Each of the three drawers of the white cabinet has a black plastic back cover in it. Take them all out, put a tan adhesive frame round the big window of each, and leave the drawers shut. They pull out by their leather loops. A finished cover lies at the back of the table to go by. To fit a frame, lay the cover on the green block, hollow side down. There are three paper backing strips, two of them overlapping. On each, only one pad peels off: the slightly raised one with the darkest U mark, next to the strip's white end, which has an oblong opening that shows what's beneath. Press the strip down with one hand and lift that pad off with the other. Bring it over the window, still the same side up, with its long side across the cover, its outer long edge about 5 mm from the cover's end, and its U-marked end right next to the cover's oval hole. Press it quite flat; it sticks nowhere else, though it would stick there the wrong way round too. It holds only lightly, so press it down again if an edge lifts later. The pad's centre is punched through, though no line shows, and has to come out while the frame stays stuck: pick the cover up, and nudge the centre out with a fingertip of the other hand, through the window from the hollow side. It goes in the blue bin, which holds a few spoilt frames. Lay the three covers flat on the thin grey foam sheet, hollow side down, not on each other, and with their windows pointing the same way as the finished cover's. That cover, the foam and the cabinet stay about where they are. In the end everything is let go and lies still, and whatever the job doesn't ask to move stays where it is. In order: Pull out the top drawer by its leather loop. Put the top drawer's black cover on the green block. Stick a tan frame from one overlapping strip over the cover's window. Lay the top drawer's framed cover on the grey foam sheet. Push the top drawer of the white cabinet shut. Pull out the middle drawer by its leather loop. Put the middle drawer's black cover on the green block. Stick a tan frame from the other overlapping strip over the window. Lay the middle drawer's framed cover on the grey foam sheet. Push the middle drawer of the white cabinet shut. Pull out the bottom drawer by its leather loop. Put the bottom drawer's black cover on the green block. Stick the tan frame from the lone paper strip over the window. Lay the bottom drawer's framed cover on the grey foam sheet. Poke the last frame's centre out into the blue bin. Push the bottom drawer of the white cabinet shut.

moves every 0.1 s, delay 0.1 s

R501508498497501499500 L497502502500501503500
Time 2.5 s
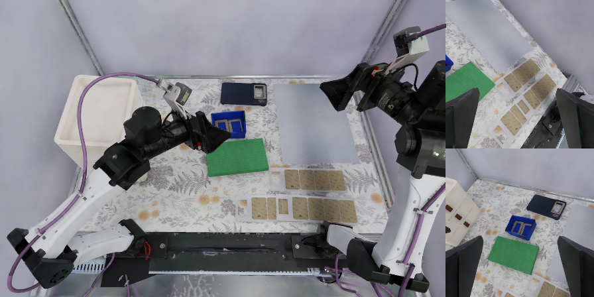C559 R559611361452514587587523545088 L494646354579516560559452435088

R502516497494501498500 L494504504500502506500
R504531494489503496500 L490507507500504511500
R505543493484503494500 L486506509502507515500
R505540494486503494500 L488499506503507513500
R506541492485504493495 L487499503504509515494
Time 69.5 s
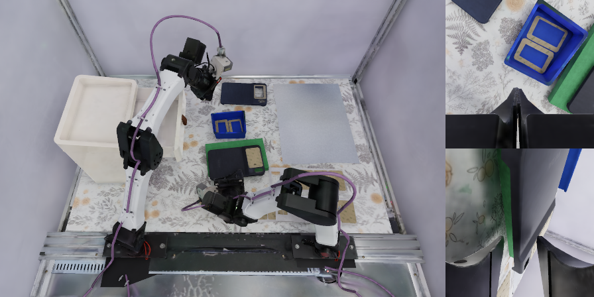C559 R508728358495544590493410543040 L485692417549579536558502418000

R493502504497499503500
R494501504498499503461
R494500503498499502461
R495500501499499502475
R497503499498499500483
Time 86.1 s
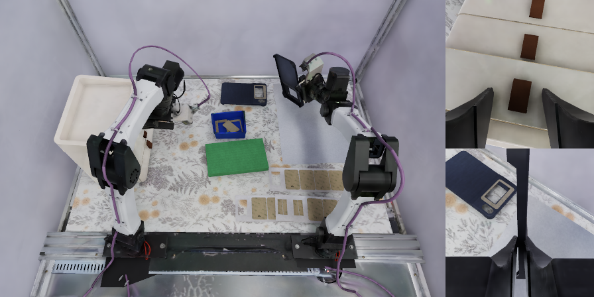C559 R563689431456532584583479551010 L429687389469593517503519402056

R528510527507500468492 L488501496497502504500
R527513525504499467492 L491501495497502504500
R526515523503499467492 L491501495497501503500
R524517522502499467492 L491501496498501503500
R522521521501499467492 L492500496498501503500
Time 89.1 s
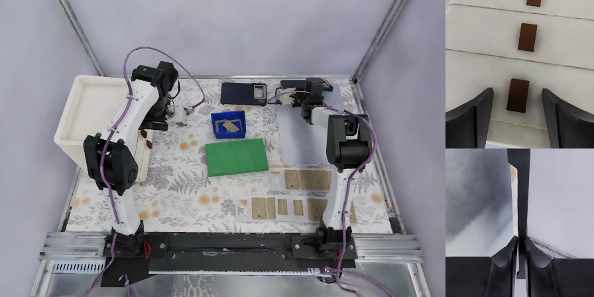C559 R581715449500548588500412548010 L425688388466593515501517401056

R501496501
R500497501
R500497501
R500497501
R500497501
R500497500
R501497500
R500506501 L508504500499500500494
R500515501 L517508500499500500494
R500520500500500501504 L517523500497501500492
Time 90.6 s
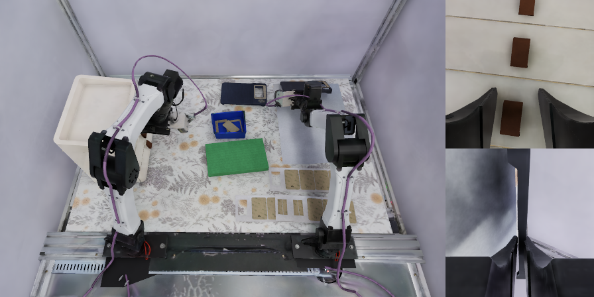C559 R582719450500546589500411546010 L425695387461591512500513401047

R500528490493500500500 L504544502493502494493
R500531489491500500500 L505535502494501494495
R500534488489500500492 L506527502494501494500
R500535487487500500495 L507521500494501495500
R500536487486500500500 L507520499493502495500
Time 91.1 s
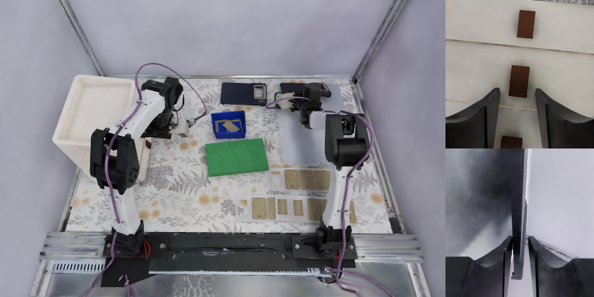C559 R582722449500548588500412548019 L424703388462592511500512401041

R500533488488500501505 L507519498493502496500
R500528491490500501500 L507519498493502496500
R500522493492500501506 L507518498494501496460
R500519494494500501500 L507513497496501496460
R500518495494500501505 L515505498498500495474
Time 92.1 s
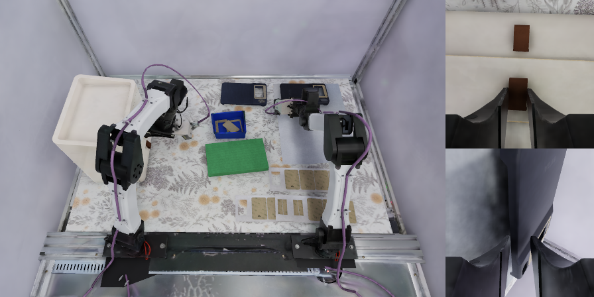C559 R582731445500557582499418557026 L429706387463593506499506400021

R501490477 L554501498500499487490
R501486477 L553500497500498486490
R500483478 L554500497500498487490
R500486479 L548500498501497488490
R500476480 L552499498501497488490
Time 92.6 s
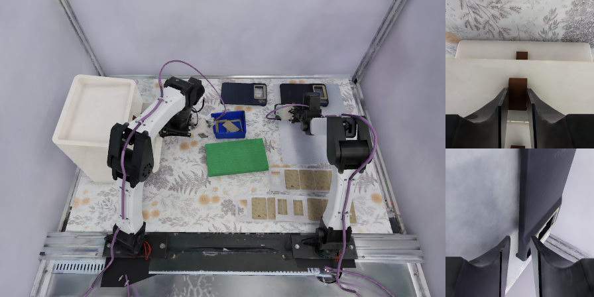C559 R582729437500559581499419559026 L445706388471595505498505400021

R500470481 L549499497501497488490
R500469478 L549499497501497488490
R500471479 L545499497501497488490
R500478480 L540499497501497489490
R500487481496501501500 L535499497501497490490
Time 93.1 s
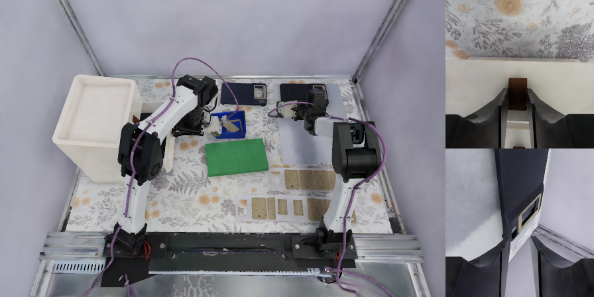C559 R582717434500555583499417555026 L455706388476597505498505400021

R500494481495501501500 L532499497501497491490
R500495482496501501500 L530499497501497491490
R499494484497500501500 L529499497501497492490
R499492484 L528499497501497492490
R499492485 L528499496501497492490
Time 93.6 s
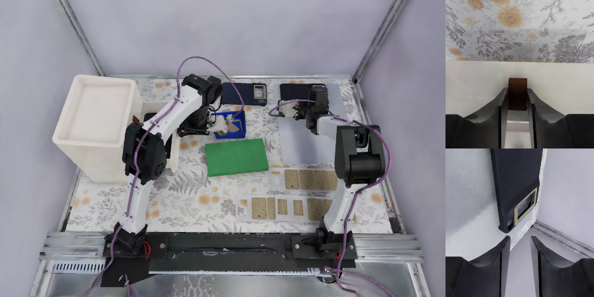C559 R582714431500557582499418557026 L459706388478597505498505400021

R499493485 L526499496501497492490
R499496487 L524499497501497492490
R499499488 L523499497501497492490
R500501488 L522499496501497493490
R499502489 L521499496501497493490
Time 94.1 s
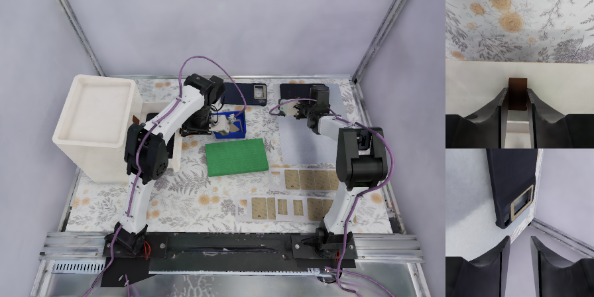C559 R582712430500557582499418557026 L461706388479598505498505400021

R499501489 L521499497501497493490
R500500491 L519499497501497494490
R499499495 L513499497501497495490
R499499498 L506499497500497497490
L501500498500497499490
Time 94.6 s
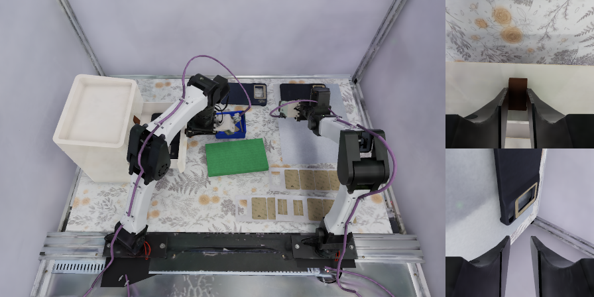C559 R582712428500558581499419558026 L466706387484599506499506400021

R499503499
hold
hold
hold
hold
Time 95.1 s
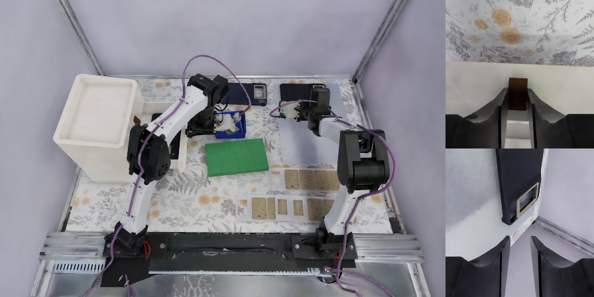C559 R582713427500559581500419559026 L466706387485599506500506400021

L499499499500499500514
L499499499500499500511
L499499500500500500510
L496498502500504502500
L495497504501506503500
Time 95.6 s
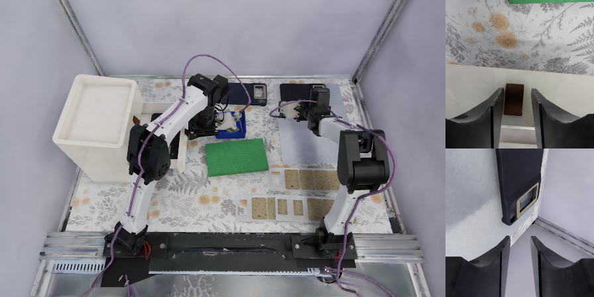C559 R582713427500559581500419559026 L468706386488599505507506400032

L495497504501506503500
L495490503502506501500
L496482502504506498500
L498466500507505493500
L499451498510505489500
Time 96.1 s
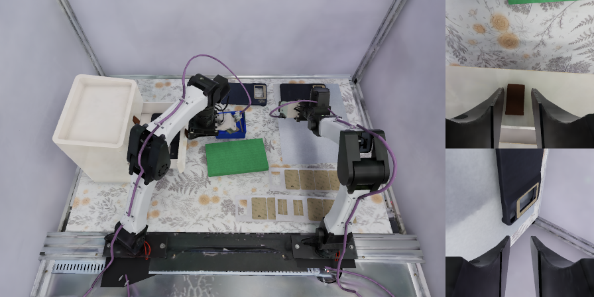C559 R582713427500559581500419559026 L468706387488599505503505400032

L493438491511505483500
L487434484510505480500
L474454477502503482500
L465480472495502487500
L465503470489502491500
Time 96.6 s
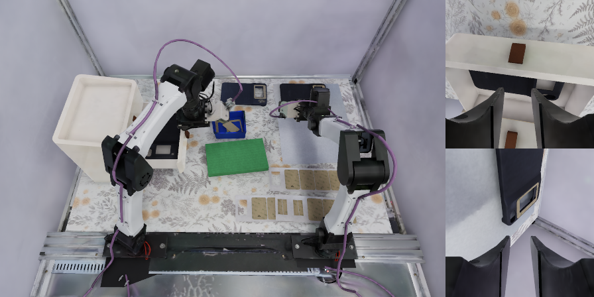C559 R582713427500559581500419559026 L462686382507598516502516401032

L467515470486503494500
L472512472487504493500
L475506474490504493500
L479501476493503493500
L487498481495503494500
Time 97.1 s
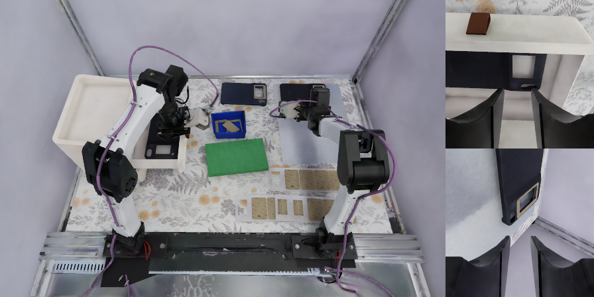C559 R582713427500559581500419559026 L450691375512599502502502400032

L490499482495503495500
L491500484495503495500
L489502483494502496500
L489500483495501496500
L490499484496501496500
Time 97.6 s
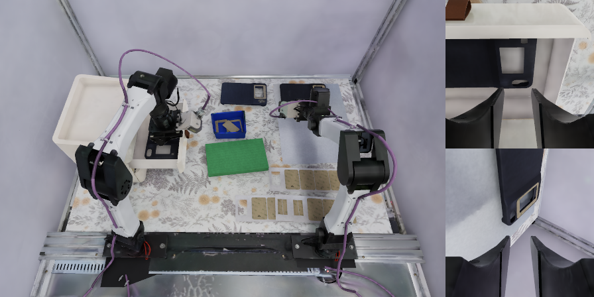C559 R582712427500559581500419559026 L446692372515599498501497400032

L492499484496501496500
L491499484496501496500
L492499485496501496500
L494499486496501497500
L497498488497501497500
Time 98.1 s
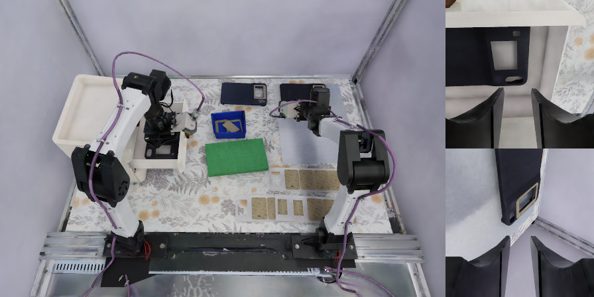C559 R582712427500558581500419558026 L443693369516599495500495400032

L499498489498501497500
L499498489498501497500
L499498489498500498500
L499497491
L500498495
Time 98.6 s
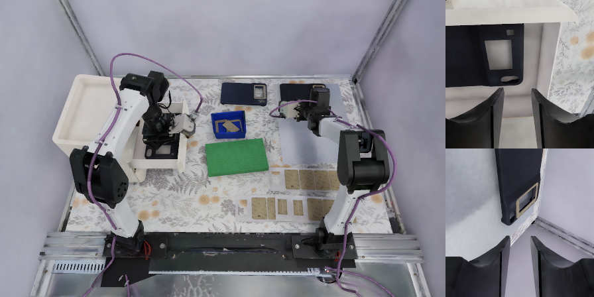C559 R582712427500558581500419558026 L443692368518598494499494400032

L500500497
hold
hold
hold
hold
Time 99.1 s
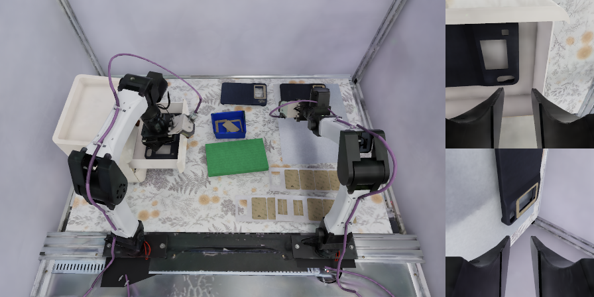C559 R582712427500558581500419558026 L443692366519598493500493400032

hold
L500508501500500499500
L500515501501500498500
L500523502502500497500
L502523506506501496500
L504519510508501495500
L505514512509501495500
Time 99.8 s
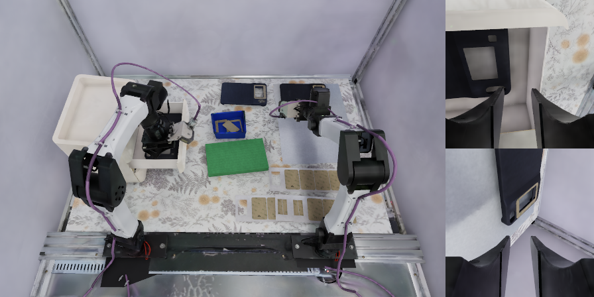C559 R582712427500558581500419558026 L442700363519597489500488401032

L505511514508501496500
L504510513507500497500
L504509512506500497500
L503508510505500498500
L503507510505500498500
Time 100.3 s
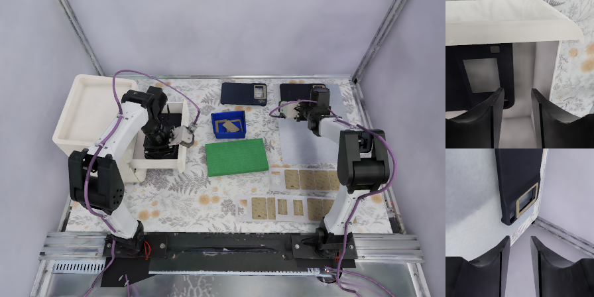C559 R582712427500558581500419558026 L442705364522597491500491400032

L503507509505501498500
L503505509505500498500
L503502508505500498500
L503499509505500498500
L503498508505500499500
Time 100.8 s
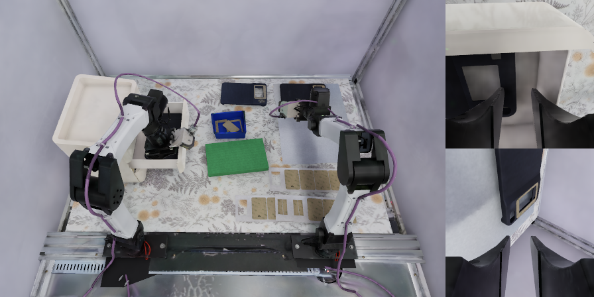C559 R582712427500558581500419558026 L442708364523597492499492400032

L502498507504500499500
L502498507504500499500
L502498506503500499500
L501499504
L501499502
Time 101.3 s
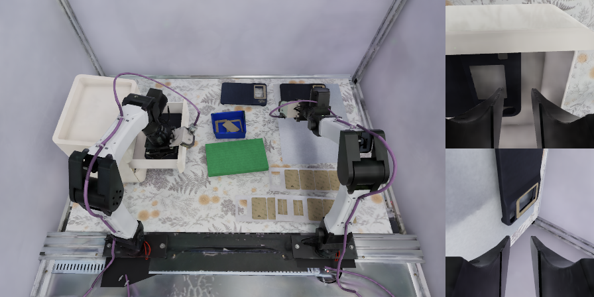C559 R582712427500559581500419559026 L443707366524597495499495400032

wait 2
L500504501
L500508501
L500511501
L500509500
L500509501
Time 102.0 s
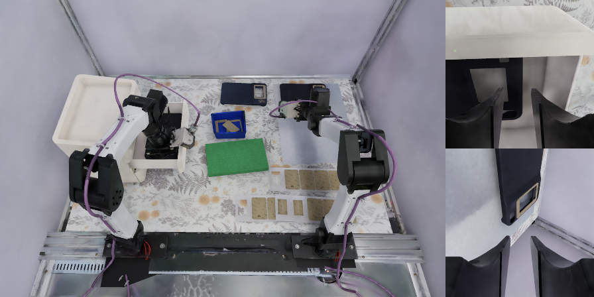C559 R582712427500559581500419559026 L443709366524597496499496400032

L501509502
L501511501
L501512500
L500509500
L501507500
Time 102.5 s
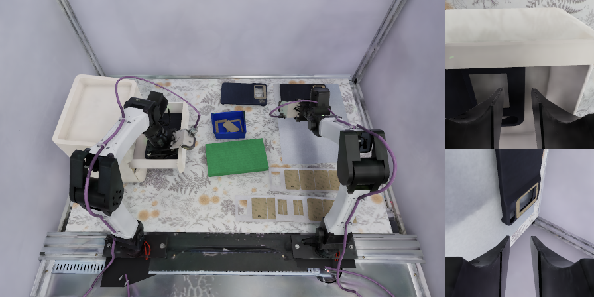C559 R582712427500559581500419559026 L443711366524597496499496400032

L501505500
L501504500
L500504499
L500504499
L500504499498500501469
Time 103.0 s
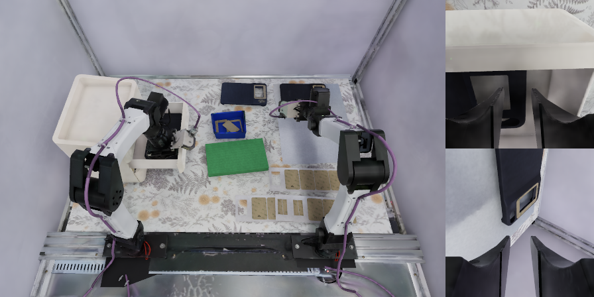C559 R582712427500559581500419559026 L443712367524597497499497400032

L500504499498500501469
L500504499498500500481
L500504499499500501484
L500504499499500501484
L500504499499500500484
L499504500
L499504500
L500504499
L500504499
L500503499
L500503499
L500503499
L500503499
L500503499
L500503499
L500502499
L500502499
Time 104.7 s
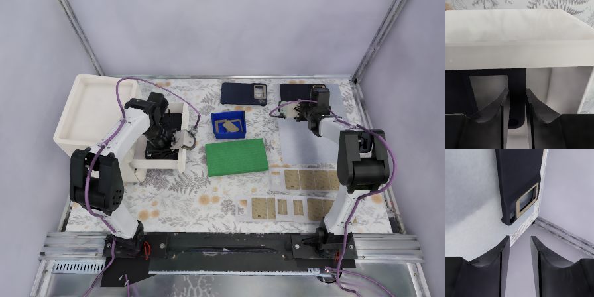C559 R582712427500559581500419559026 L443712367524597497500497400018

L500502499
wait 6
R500499494498503502500 L500494497499501497490
R499499488497506503500 L500485495499500494490
R498499476494512507506 L500474493499500490490
R497498464492517509506 L500462492500500487490
R498495452490522512508 L501451491501500488490
R500492446489525513505 L502442491503501490490
R502492443488528514507 L505436494506502493490
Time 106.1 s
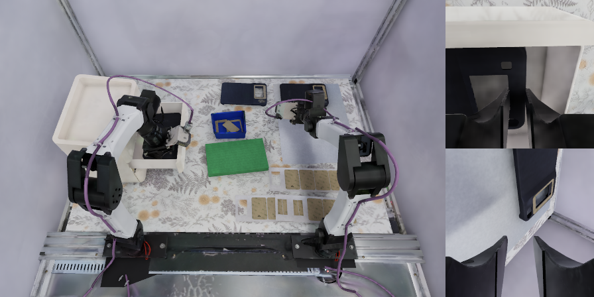C559 R579713420504564577513424563034 L442708366532594494501493400018

R504498441487529514500 L506434495508502495490
R504503439485529514506 L515437494509501496490
R504504439485528513500 L524441492510501497490
R505504449488523510500 L524451490509501498490
R505501453489521509505 L532458491509498497490
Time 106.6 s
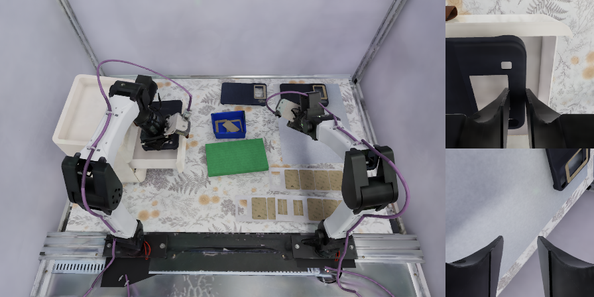C559 R577711403512575566542436565042 L446694367536593497499498400018

R504499456490521509505 L535462494509493497490
R503498456490520508500 L538464498509491497490
R502496457491520508500 L542466503509488496490
R502493458492520508500 L543470509510486496490
R502492459492520508500 L543476513509483496490
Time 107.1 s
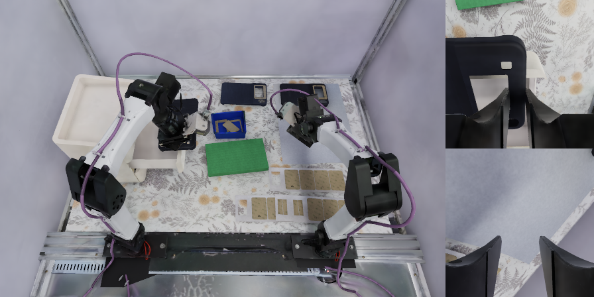C559 R576713391515583554560449562046 L462688363537593499501498400018

R503491467494516506500 L533480514508485497490
R502491467494516506507 L534480516508485496490
R501490467494516506507 L536478517508484496490
R499489464493517507505 L543476518509484495490
R499489470494514506500 L537477516510487495490
